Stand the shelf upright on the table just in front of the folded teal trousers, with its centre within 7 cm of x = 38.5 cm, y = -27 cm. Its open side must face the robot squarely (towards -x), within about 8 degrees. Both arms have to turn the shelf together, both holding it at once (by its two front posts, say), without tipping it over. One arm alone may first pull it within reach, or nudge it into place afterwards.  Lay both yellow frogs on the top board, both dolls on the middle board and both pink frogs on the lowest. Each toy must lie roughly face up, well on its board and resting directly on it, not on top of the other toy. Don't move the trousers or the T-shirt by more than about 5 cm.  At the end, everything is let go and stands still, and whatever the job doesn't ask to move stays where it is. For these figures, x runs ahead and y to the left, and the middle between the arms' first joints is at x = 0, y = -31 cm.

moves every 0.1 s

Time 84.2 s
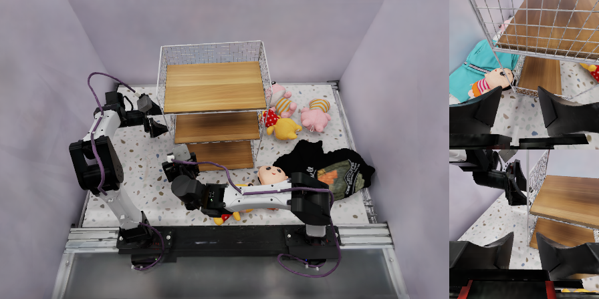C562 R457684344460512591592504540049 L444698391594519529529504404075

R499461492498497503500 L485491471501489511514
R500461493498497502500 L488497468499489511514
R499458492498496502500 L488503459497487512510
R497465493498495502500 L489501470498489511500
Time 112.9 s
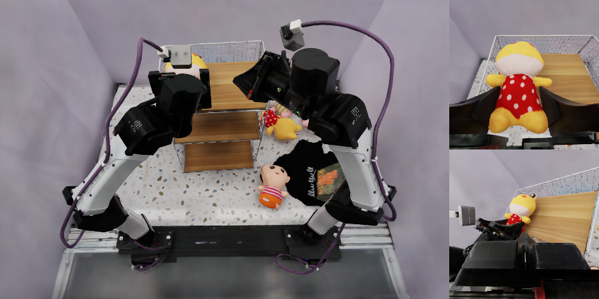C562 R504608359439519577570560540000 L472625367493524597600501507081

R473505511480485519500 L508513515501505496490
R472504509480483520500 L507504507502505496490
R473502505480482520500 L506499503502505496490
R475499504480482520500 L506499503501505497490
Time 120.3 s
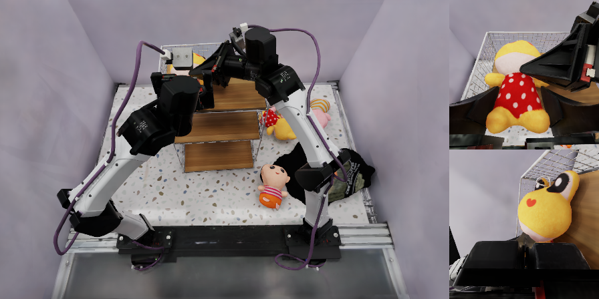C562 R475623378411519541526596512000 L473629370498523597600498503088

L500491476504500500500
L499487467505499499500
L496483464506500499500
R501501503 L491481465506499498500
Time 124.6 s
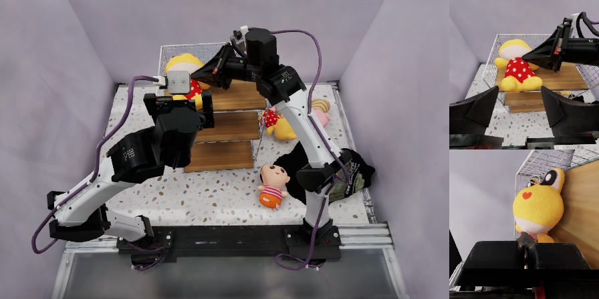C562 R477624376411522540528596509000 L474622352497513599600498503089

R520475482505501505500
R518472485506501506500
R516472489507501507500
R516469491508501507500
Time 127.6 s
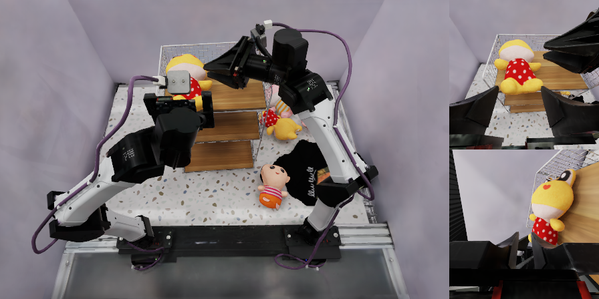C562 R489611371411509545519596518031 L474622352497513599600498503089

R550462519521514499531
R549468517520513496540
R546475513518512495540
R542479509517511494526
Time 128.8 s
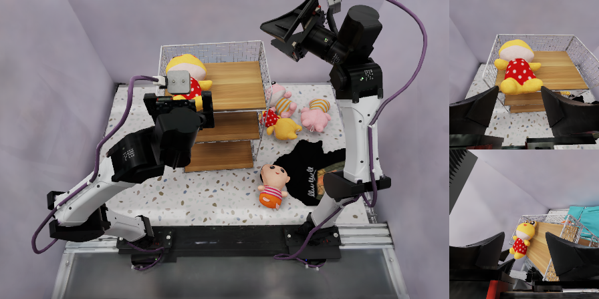C562 R527601389430501571543580542087 L474622352497513599600498503089

R519532521499502488500
R517536522497500488500
R520539524497500487500
R517535521497500489500
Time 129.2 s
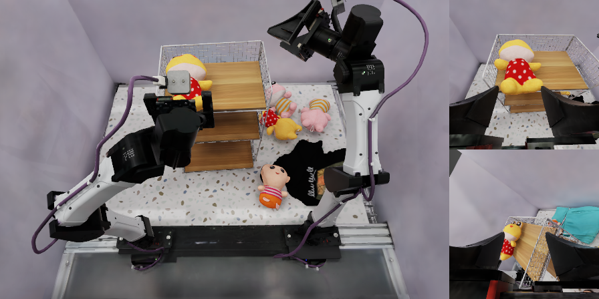C562 R533609396432508573552576540087 L474622352497513599600498503089

R516536519497500489500
R515536517497499489500
R518539519497498488500
R515538519496499490500
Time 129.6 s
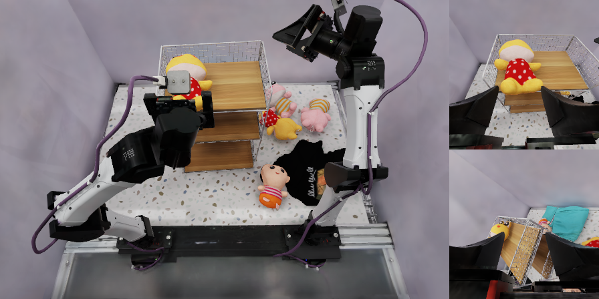C562 R539617402434515574559571538087 L474622352497513599600498503089

R514543520495498490500
R513542518495497490500
R516544518496497490500
R514541517495498491500
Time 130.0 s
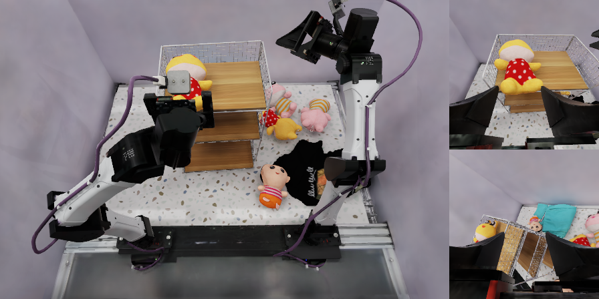C562 R544626408435522573564567537087 L474622352497513599600498503089

R514544517495497491500
R512546517495496491500
R514550518495496491500
R512545515495496492500
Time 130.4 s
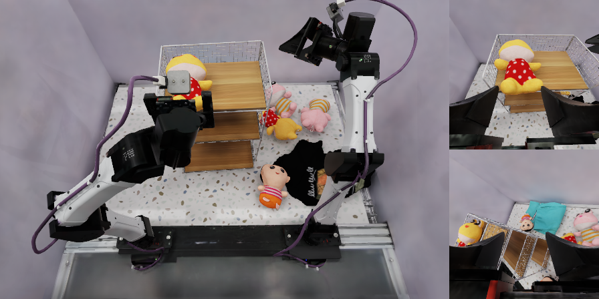C562 R548635413436528572569563537087 L474622352497513599600498503089

R512548515494496492500
R512548515495495491500
R513552515495495491500
R511545512495495492500
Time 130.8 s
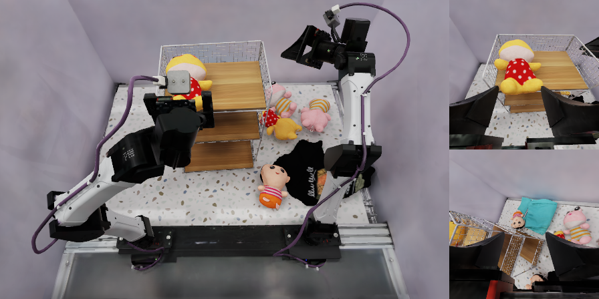C562 R552645418437533570572559537087 L474622352497513599600498503089

R510546511496495492500
R510547511496494492500
R511550512497494491500
R509544510496494493500
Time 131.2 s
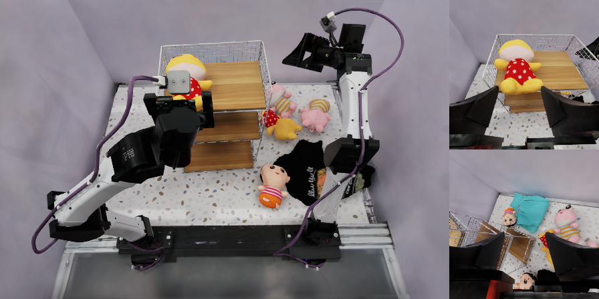C562 R556655423438539568575554538087 L474622352497513599600498503089

R509549511496494493500
R509551511496493492500
R510552511497493491500
R508545507497494493500
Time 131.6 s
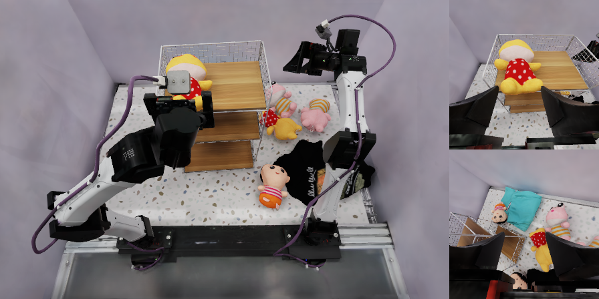C562 R560668428439545565578548540087 L474622352497513599600498503089

R507546507498493493500
R507548507498493492500
R509553510499492491500
R507548509498493492500
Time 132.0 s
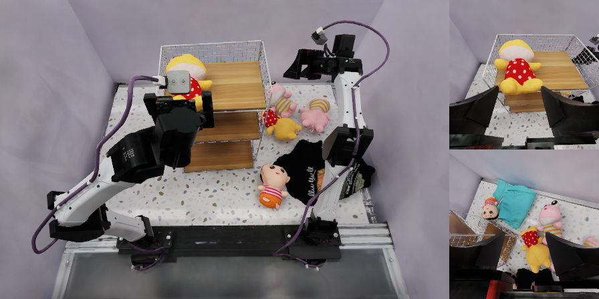C562 R563679431439549562579542544087 L474622352497513599600498503089

R507551509498493492500
R507550508499493491500
R508551509501493490500
R507544507501494491500
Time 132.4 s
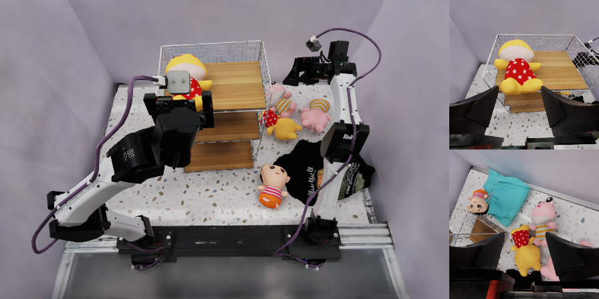C562 R564690434439553559579537549087 L474622352497513599600498503089

R508549508500494491500
R508553509500494490500
R508556509501494489500
R507550507500495490500
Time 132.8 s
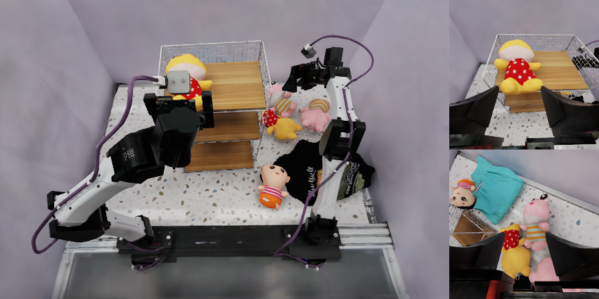C562 R566702437440556557579530554087 L474622352497513599600498503089

R505546504500495491500
R503539504501495492500
R502537502500496493500
R501535500499497494500
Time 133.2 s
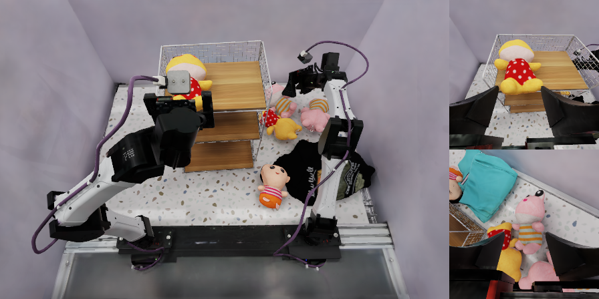C562 R568710439441558556578523558087 L474622352497513599600498503089

R501534499498497495500
R500531498498497495500
R500529498498498496500
R499528497498498496500
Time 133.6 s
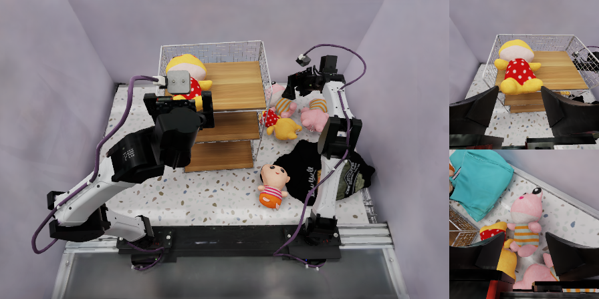C562 R569714440442559556578520559087 L474622352497513599600498503089

R499528497497498496500
R498527497497498496500
R498524496497498497500
R497521496497498498500
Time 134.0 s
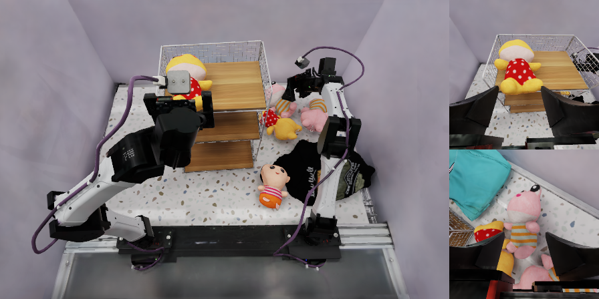C562 R569717441443560556578518560087 L474622352497513599600498503089

R496518495497498498500
R496518494496499499500
R496518494496499499500
R496518494496499499500
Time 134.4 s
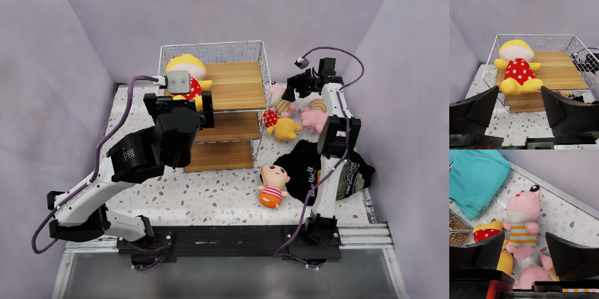C562 R569718441443560556578518560087 L474622352497513599600498503089

R496516494496499499500
R496511496497499499500
R496506497
R497501498
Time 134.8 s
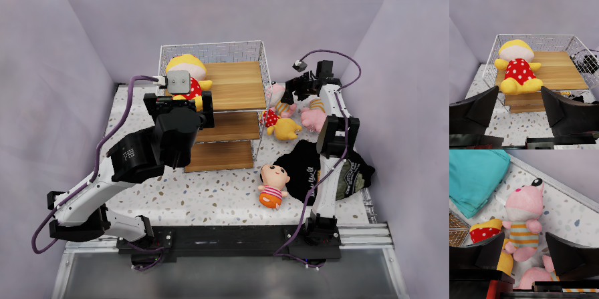C562 R568721440443562554578518560087 L474622352497513599600498503089

R499500498
R501499499
R501498499
R501499499
R501498499
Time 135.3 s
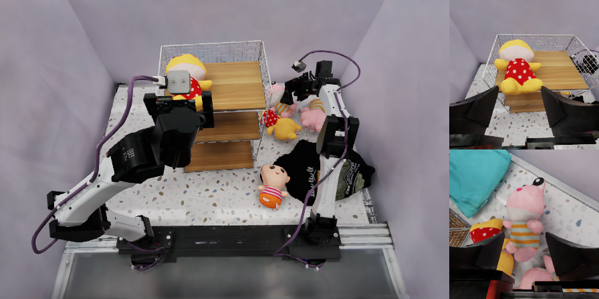C562 R568722439443562554577519561087 L474622352497513599600498503089

R501498499
R501498500
R501498500
R501498500
R501498501
R501498501
R501498501
R501498501
R501498501
R501498501
R500498501
R498502499501502499500
R495507497502503499500
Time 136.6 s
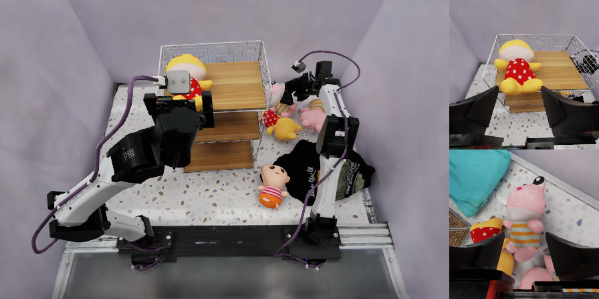C562 R568722439443563553577519560087 L474622352497513599600498503089

R493515495502505498500
R490512496504507497500
R489502504508505497500
R490495510511504498500
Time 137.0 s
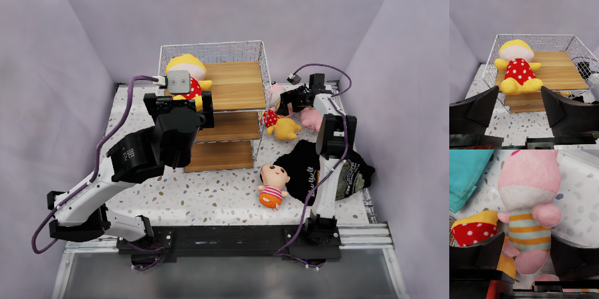C562 R566736434447568551580521556088 L474622352497513599600498503089

R494491513511503499500
R497493511509502499500
R497492509508502499500
R496493507507501500500
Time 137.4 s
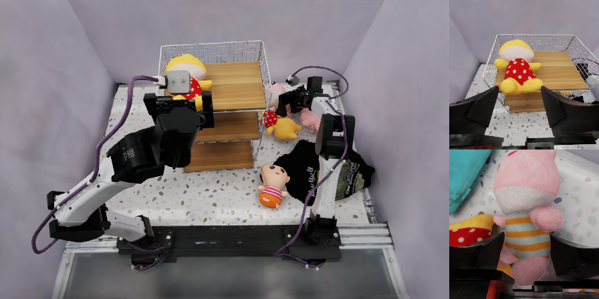C562 R566739436449565555581517555088 L474622352497513599600498503089

R495496504505501500500
R494496503504501500500
R494498501
R493501500
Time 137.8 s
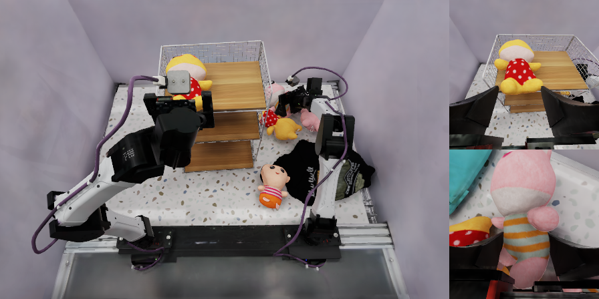C562 R566739437449563558582515556088 L474622352497513599600498503089

R493501498
R493502497
R494503496
R494503496499500500460
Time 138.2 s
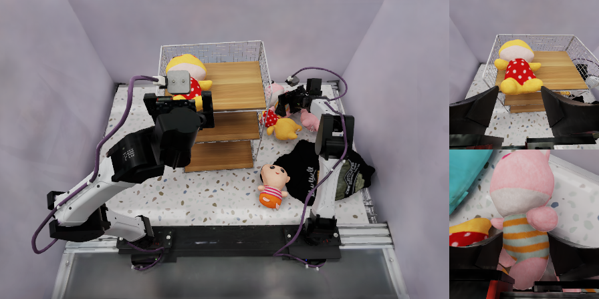C562 R566739438449562559582514556088 L474622352497513599600498503089

R494503495498500500460
R494503495498500500460
R494503494498500500460
R494503494498500500460
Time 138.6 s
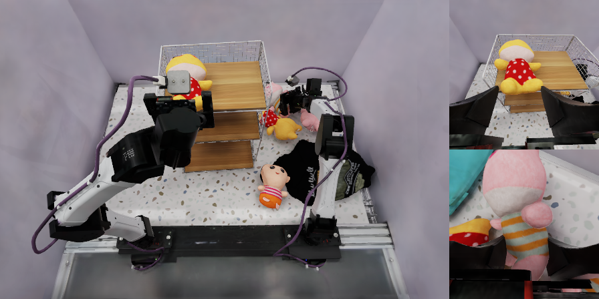C562 R565739438449562560582514555064 L474622352497513599600498503089

R495503495498500500460
R495503495
R495502495
R496502496
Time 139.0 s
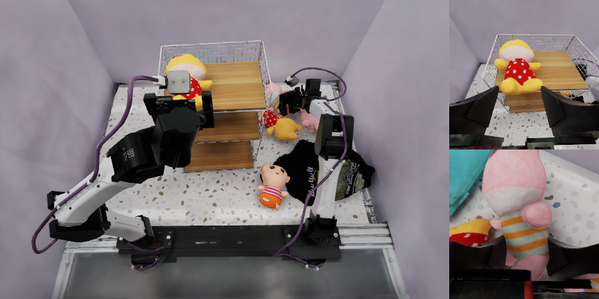C562 R564739437449562559582514555064 L474622352497513599600498503089

R498503496
R500503497
R501502498
R502502498
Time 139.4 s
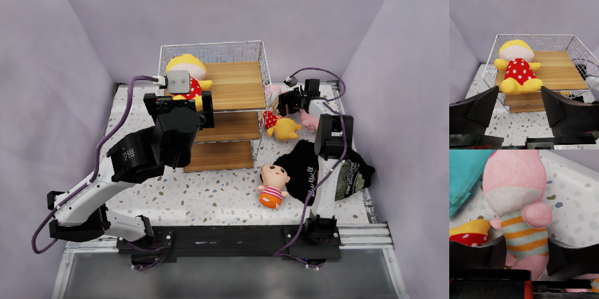C562 R564739437449562559582515555064 L474622352497513599600498503089

R502502498
R501502499
R501502499
R501501499
R501501499
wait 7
R501487500
R501474500
R502453499
R504435501501502499490
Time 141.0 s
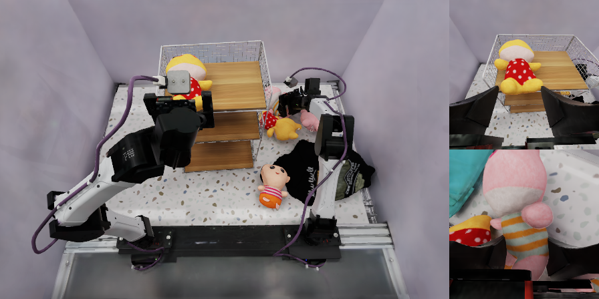C562 R564738433449567553582520554064 L474622352497513599600498503089

R508414500504505497490
R507418508509504497490
R505429513512503498490
R506425511512505498490
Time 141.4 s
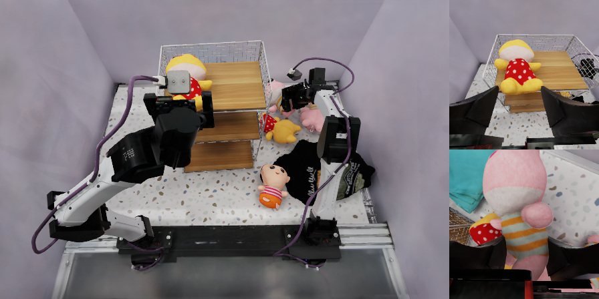C562 R565725429453571552584519550063 L474622352497513599600498503089

R508423500508508496490
R509410489505512494490
R506414496509509496490
R503428506513506497490
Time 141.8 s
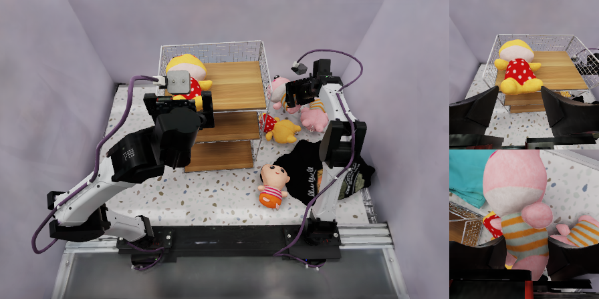C562 R568711423461576552589516543063 L474622352497513599600498503089

R501433498511507497490
R502436485506510495490
R500427471504512493490
R499429481508509495490
